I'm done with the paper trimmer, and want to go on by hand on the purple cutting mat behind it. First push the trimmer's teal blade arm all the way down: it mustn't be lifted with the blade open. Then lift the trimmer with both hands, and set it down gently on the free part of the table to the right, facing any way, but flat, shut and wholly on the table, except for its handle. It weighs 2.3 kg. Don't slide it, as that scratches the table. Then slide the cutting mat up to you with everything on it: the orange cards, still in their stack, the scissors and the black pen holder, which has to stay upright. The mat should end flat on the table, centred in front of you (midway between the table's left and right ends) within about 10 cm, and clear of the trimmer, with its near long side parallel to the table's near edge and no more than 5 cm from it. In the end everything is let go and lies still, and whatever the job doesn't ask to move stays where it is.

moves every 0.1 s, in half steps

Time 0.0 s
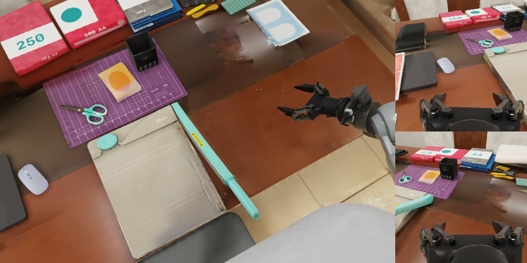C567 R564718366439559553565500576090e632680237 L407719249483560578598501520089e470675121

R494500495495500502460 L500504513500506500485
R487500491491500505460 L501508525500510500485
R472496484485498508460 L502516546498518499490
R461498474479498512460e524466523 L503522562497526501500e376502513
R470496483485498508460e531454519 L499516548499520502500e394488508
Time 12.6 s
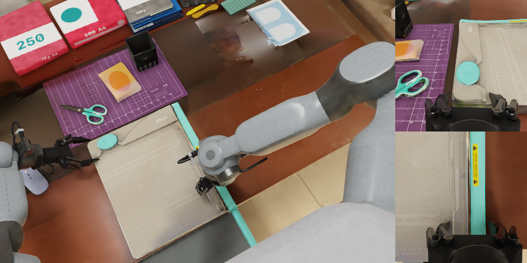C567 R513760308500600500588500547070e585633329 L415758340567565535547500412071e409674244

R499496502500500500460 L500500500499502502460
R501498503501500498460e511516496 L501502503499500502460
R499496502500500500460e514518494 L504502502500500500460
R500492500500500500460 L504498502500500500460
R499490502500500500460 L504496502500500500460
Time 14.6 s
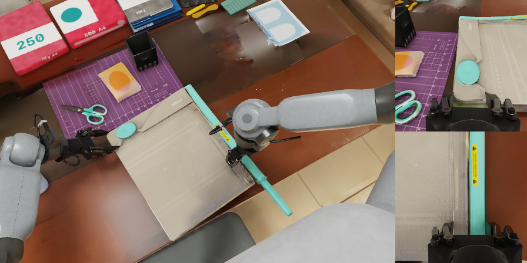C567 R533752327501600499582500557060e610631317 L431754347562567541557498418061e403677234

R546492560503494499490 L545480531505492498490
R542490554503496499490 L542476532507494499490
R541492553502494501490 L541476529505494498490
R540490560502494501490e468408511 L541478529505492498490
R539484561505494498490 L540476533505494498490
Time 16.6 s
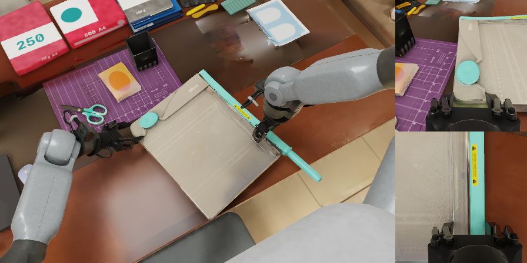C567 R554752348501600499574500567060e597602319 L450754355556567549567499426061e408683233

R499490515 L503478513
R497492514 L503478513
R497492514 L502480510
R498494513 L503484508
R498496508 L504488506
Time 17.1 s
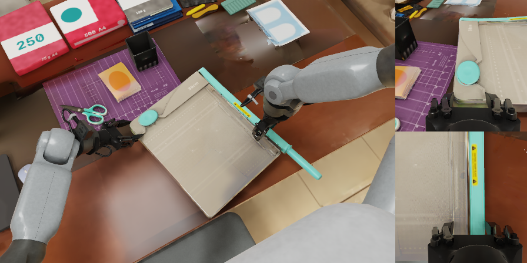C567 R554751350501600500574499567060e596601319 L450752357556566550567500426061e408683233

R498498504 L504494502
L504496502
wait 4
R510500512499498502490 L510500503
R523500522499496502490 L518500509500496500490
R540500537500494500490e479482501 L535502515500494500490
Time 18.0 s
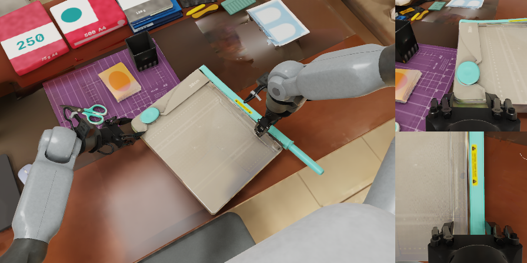C567 R556751353500600500573500568060e597601319 L452751358555565552568500427061e409684234

R550500544501492498490e468478506 L546504516500492500490
R555498551502490496490 L551506518499492502490
R553498555501490498490 L550502520499492502490
R553502551498492499490e479502510 L551502518500492500490
R555506547498492499490e476504513 L555504516500492500490
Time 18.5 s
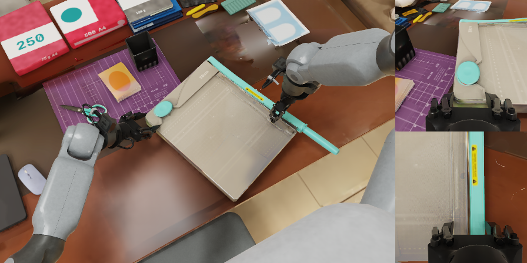C567 R568751367500600501567500574060e592599320 L464751364551566556574499433061e415687237

R556504550499490497490 L555506516500492500490
R552502552499492497490 L553502519502492501490
R553502551499492497490 L553502519501492503490
R553504551499492497490 L554504518499492502490
R553504551499492497490 L554504518500492500490
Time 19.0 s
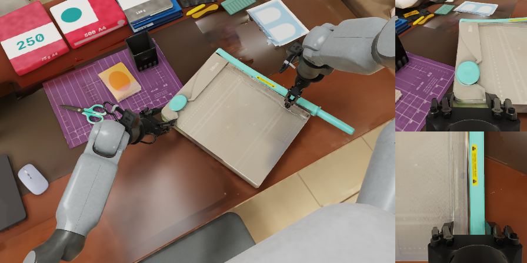C567 R581751381500600501561499579060e590603323 L477751369546566560579499439061e423691240

R551504550498492499490 L554504518500492500490
R554504553498492499490e509540509 L556502518502492501490e526504519
R553504551499492497490e512544508 L556502518502492501490e523500520
R550510547500492500490 L554504518501494503490
R551512550500492500490 L556508521501492503490
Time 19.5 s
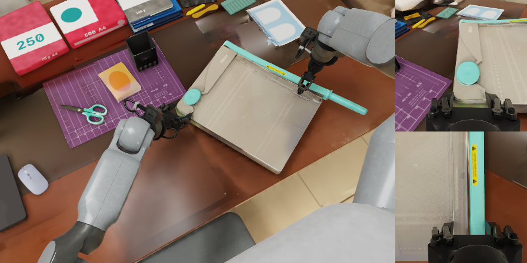C567 R592751395500600501554500584060e589613326 L490751374541565564584499446061e431693244

R551512550499492497490 L556512518499492502490
R550514547499492497490 L556514517499492502490e534496526
R546516552501492498490e488584512 L554512518499492502490e531492527
R541518540499494497490 L545510518501496503490
R532518529498496499490 L537510511501498503490
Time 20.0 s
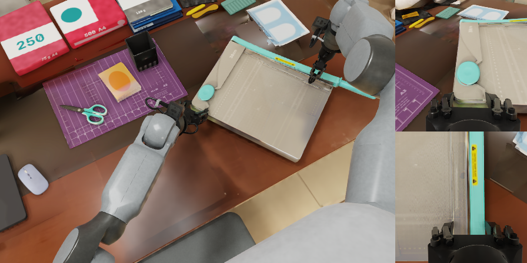C567 R602753406500600500548500588060e586629329 L501753379537566566588499452061e439693250

R519518516 L521514503
R511518505 L512516499e490486511
R506514501 L506518496e483482512
R504510500 L502510501
R504506502 L502508501
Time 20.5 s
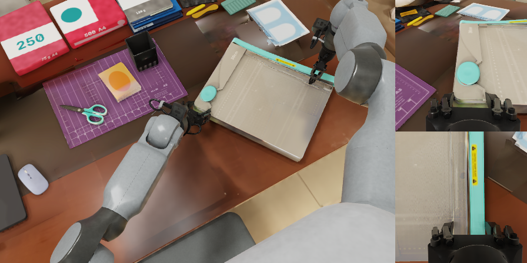C567 R604757407500600500547500588060e584638329 L503756379536566566588499453061e439691252

R504506502 L503510499
R506506501 L504510500e488484510
R506506501 L505510498e485480513
R505506498 L503508499
R505506498 L503508499
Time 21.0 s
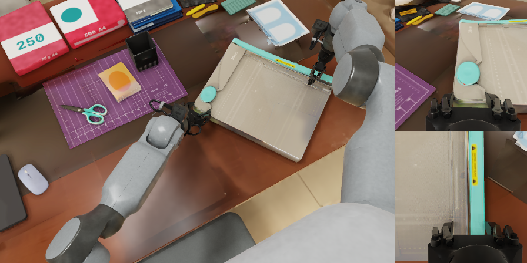C567 R604759408500600500547500588060e584639329 L503757379536566566588499453061e437688254

R504504500 L504508497
R504504500 L503508499
R504502500501500498515 L503506499502500501514e488482512
R504502500501500498515 L503504499502500501514e485478513
R504500497501500498513 L502502496502504505512
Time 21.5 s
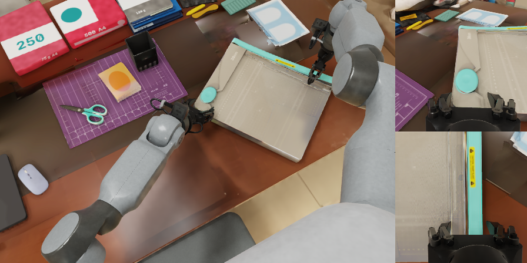C567 R604758409500600501547499588071e584639329 L505755381538564567588498453072e435685256

R507502490498500499505 L491522487496502507500
R507484490 L488500488
R512468490 L484480488
R511452492 L484462488e460474500
R509446491 L485456486e456468503
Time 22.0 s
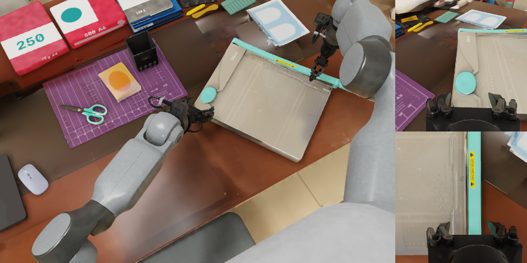C567 R603752409500600501547499588074e585632329 L505749379537565567588497453074e432684255

R508468493 L488480488
R506492492 L491504491
R509508487 L489520490
R511508487 L486522493
R512508488 L487522494
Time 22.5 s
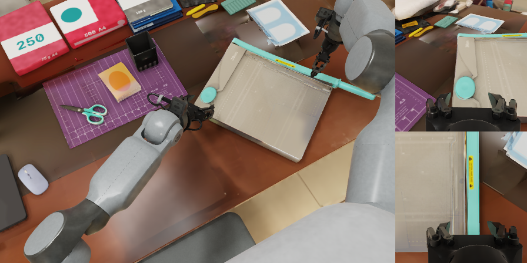C567 R603747409500600501547499588074e586627329 L505745378538564567588498452074e429681256

R512508488 L487520494
R509506491 L488514497
R505504494 L492508498
R502502496 L496504498
hold
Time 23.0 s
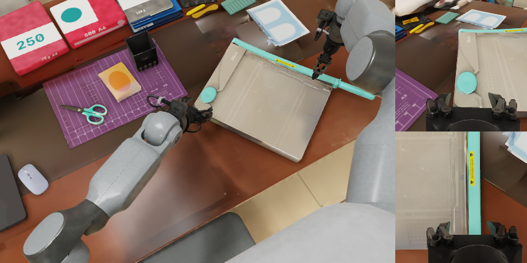C567 R604748408501600501547499588074e587627328 L503747377536566566588500452074e429681255

hold
hold
hold
R484500501502502501516 L488500501500496500470
R468502502503504504516 L476502499501494498470
R442500505505506509511 L460506496499492497480
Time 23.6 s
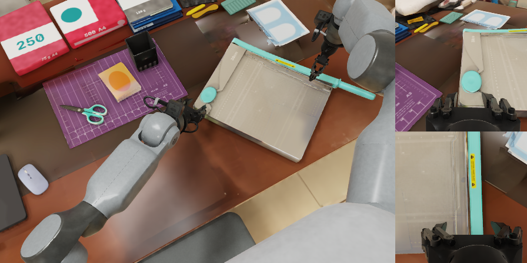C567 R601748408500600502550498587087e587626328 L499747378534565568589499455047e427681254

R422500509506508510500 L447508494496488498495e470488489
R423498507506506510500 L453504495496488498500e470482494
R421498506506504510500 L451502496500490500500
R419500507506506510500 L446504496499488497500
R414500507506508510500 L440508495497486496500
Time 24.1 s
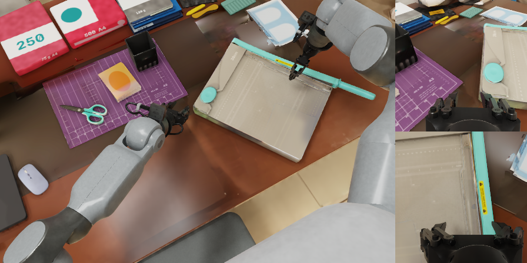C567 R584749409493599508556497583089e586620328 L484749377527566570594497466045e420680250

R412498506506508510500 L443506494496486498500e473488487
R412498506505506512500 L441506493496488498500e470484488
R415500505505506512500 L439502497500488500500
R417500506506508510500 L439504497499486497500
R415500505506508510500 L445506493497488496500
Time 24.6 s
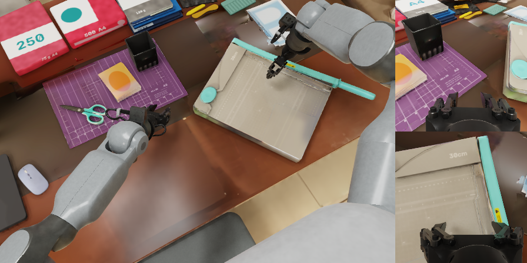C567 R566750411487598515563497577089e585618328 L468750376520567571597495478045e414678246

R413498504508506511500 L443506494496486498500e478488487
R416500503508506511500 L440506495496486498500e478486489
R414500502506506510500 L439504497498488499500
R415500505506506510500 L437506496499486497500
R414502502506506510500 L437508496499486497500
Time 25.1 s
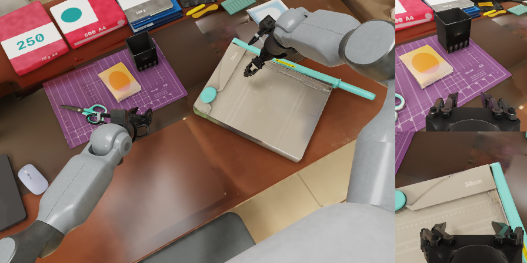C567 R547750413480595523569497572089e583618329 L453751375512568572599492490045e410677243

R417504501506508510500e472500506 L438510494496486498500
R415502501505508509500e468500506 L436508495496486498500e484488492
R420504501505506507500 L436508495496486498500e484488492
R417504501506506510500 L431508495498486499500
R418504500506506510500 L436506498499486497500
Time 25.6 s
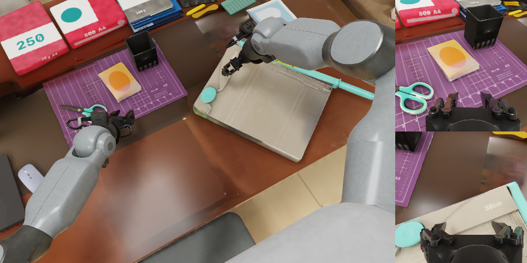C567 R528751414475592531575498566089e577619330 L437753373505570571599490503045e406675240

R418504500506506510500 L436508495498484499500
R413504500506506510500 L436508495496484498500
R416504499505506509500 L438510494497486496500
R415504501505506509500 L434510494496486498500
R414504502506508510500 L434510494496486498500e490488497
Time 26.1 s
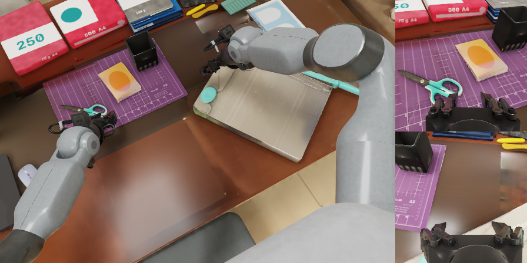C567 R510752415471588538580500560089e571622331 L421755372497571570598488516045e404675238

R416504503507508508500 L436508495496486498500e489488499
R418504500507506508500 L431506495498486499500
R415502501506506510500 L434508494498486499500
R417504501506506510500 L434508494498484499500
R416502503506508510500 L435506497499484497500
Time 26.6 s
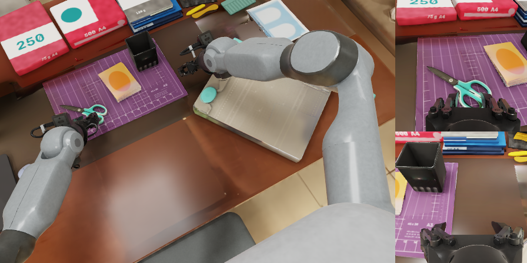C567 R491753417468583546584503554089e562627332 L404756371489573568595487529045e403673237

R417504501506508510500 L435506497497486496500
R417502501506506510500 L434508494496486498500
R424510501505506507500 L433506496498484499500
R433514500505506507500 L439508497497486496500
R443516499504504506500e470536497 L447506499497488496500
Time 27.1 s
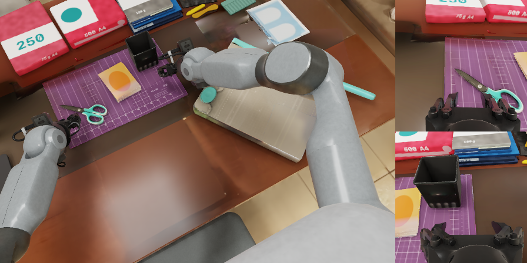C567 R475754418466578552587506548089e552634332 L388758370482574564590486541045e403673239

R462512497 L465504498498492499500
R477516497501502503500 L477510497500494500500
R485522499 L480512499e501490512
R487526498 L481514497498496499500e501488512
R487520500 L481508497
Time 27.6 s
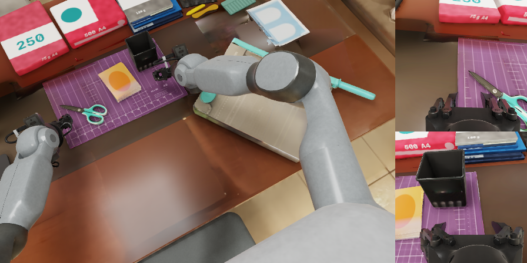C567 R471759418466578553588506547089e549640331 L382760369480575563588486545045e404671240

R487514500501500503500 L487506500498496499500
R489508499 L491506500
R492508498 L497506501
R494506499 L500506500
R492508498 L500508500
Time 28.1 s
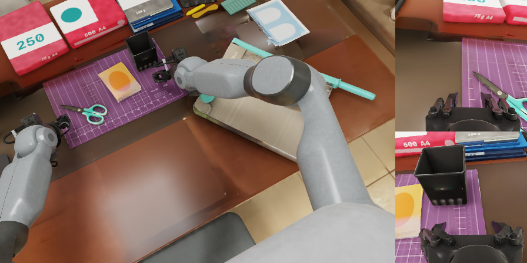C567 R470762418466577553588507547089e548642331 L379761369479575562587486547045e405671242

R492510498 L500510500
R491508500 L500510500
R493504501 L501508498
R494498499 L503504499
R494498499 L504504500
